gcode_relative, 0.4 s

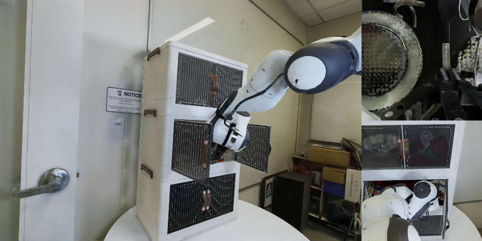R 819 -166 315, 62 -24 -75, 56 -54 63, 9. Camera 143 555 536, 82 -57 -3, -57 -82 6

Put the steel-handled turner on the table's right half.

G91 G1 X-7.0 Y10.1 Z14.5 A-4.8 B-1.8 C1.4 S0.1
